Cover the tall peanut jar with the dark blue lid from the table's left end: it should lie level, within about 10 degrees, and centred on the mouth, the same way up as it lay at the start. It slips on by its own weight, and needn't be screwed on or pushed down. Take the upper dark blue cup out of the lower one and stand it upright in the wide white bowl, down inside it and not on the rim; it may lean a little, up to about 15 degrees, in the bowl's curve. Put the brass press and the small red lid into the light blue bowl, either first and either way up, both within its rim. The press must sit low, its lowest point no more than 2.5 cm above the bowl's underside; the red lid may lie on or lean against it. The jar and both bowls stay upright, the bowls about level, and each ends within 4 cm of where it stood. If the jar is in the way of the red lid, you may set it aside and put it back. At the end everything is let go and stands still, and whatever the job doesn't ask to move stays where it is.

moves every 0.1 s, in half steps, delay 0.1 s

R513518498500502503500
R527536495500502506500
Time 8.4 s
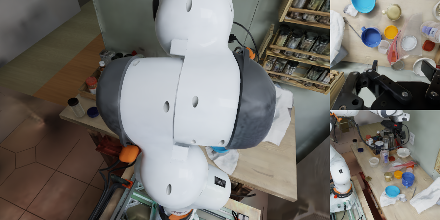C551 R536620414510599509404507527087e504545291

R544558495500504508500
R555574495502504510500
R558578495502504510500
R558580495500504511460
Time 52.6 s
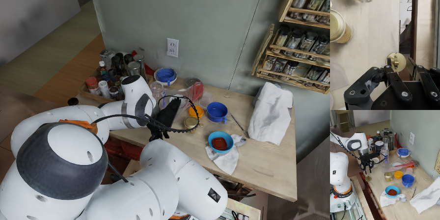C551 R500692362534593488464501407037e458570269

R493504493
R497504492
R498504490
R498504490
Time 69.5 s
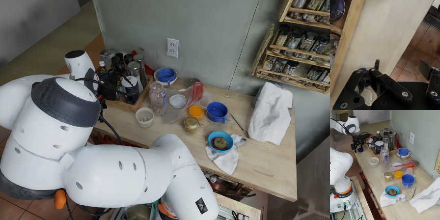C551 R424688397506600500508499400079e449571293

R433500572500494503500
R449498562
R449502564499494501500
R450506566499494501500
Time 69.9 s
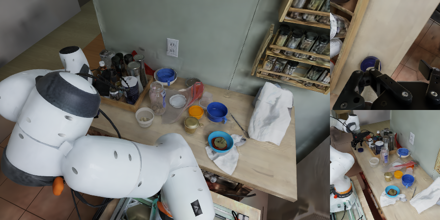C551 R415688402503600500511499401079e447573299

R449508564500492503500
R453508563500492503500
R464506554500492500500
R472508549500492500500
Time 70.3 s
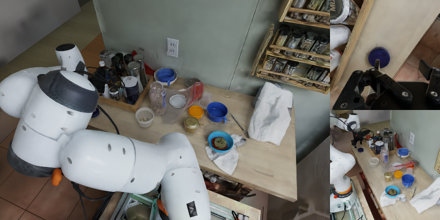C551 R407690409501600500514500401079e444578304

R481510543500494500500
R485510538500494500500
R489510537
R491508536
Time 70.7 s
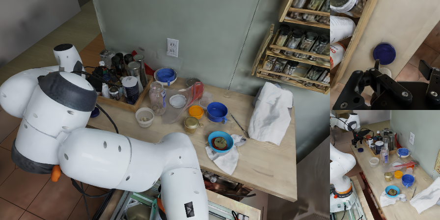C551 R403692411500600500515500401079e442581307

R489508534
R491508533
R493504530500494500500
R498500528
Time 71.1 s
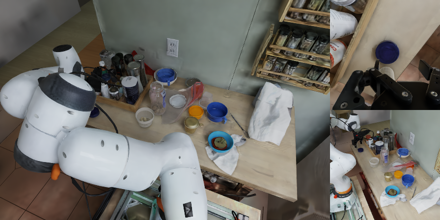C551 R402694412500600500515500401079e441583308

R500496525
R503494525
R505494524
R505494524
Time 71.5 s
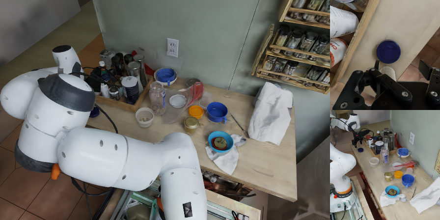C551 R401694413501600501516500401079e441584309

R503496520
R502498513
R500500506
hold
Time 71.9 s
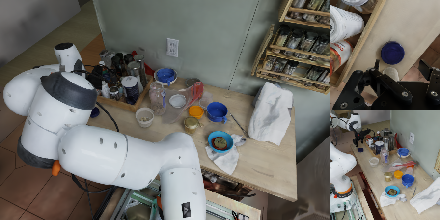C551 R402694416500600500517500402079e441584311

hold
hold
hold
hold
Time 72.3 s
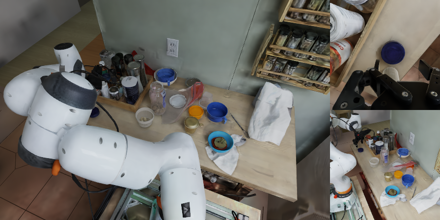C551 R401694416500600500518500402079e441584311

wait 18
R499516507
R497536514
R497554514
R496566516
R493566518
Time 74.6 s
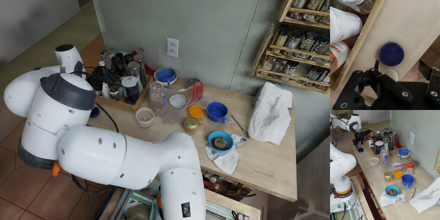C551 R402697415501600499517499401079e440585311

R492558520
R490546521
R488538521
R485532521501496504500
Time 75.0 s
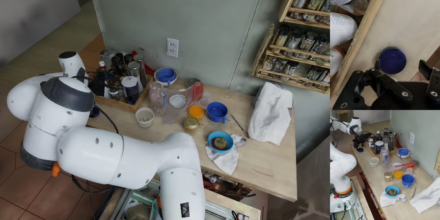C551 R403704415502600499515499401079e438589312

R485532521501496504500
R486532520501494504500
R486532520501494504500
R486528520501494504500
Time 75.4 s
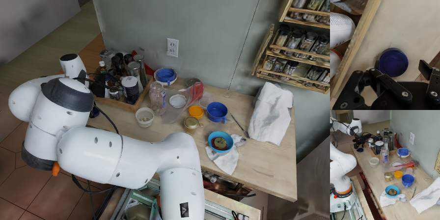C551 R403707415502600499515499401079e438591313

R486522520503494503500
R486516520503494503500
R485514519501494504500
R485514519501496504500
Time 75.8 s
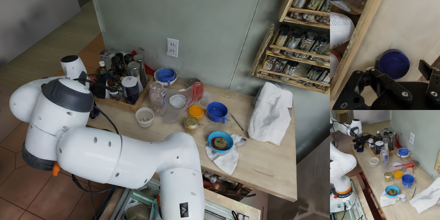C551 R403708415502600499515499401079e437591314

R486514517501496504500
R489512517
R493508513
R496504507
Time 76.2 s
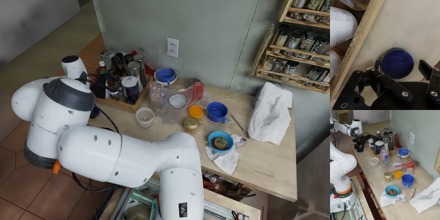C551 R402710417500600500517500401079e437592315

hold
hold
hold
hold
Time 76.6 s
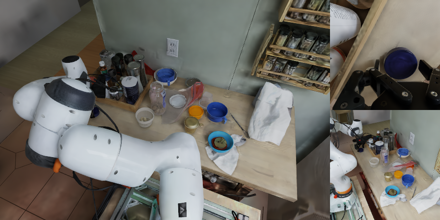C551 R401710418500600500517500401079e437593316

R501498496
R501498496
R503498497
R503498497
R501498496
R501498496
R501498496
R503498497
hold
R503498497
R503498497
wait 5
R500498500500500500460
R500498500500500500460
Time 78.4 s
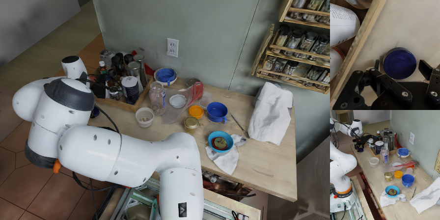C551 R401710418500600500517500401078e437593316

R500500500500500500460
R500500500500500500460
R501502499499500499460
R500502500499500499460
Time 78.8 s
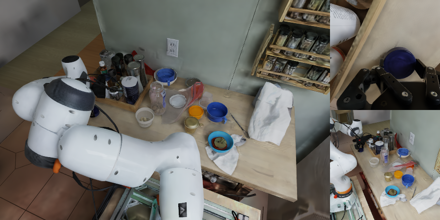C551 R401710418500600500517500401064e437593315

R500502500499500499460
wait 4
R500476500
R500450500
R506406494
R511372489499502499490
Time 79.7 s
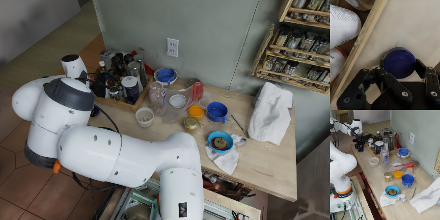C551 R402706418500600501517501401064e438590314

R532380470499506501490
R556404451497510500490
R575432437496512501490
R566462444496508499490
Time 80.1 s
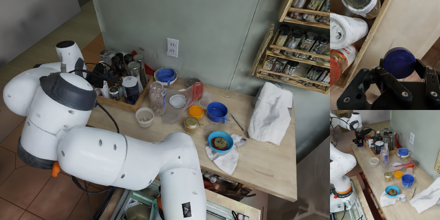C551 R405691417500600502514502401064e441583310

R567468442496508499490
R570466445499508499490
R578460445500510500490
R560468455500508500490
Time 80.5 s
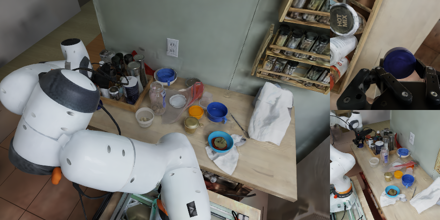C551 R414685410501600500510500400064e446575303

R563466464500508503490
R570462471501508501490
R583456478501508501490
R565466482
